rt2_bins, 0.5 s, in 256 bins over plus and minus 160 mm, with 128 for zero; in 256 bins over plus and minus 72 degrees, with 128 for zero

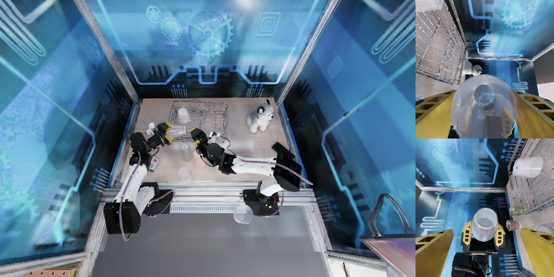R 250 76 269, 78 62 -5, -1 -7 -100, 91. L 288 188 266, 69 -72 -6, 7 -2 100, 71. Camera -170 -1 953, 51 0 -86, 0 -100 0

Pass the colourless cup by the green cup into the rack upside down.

0 128 128 127 128 128 128 1 128 128 127 128 128 128 172
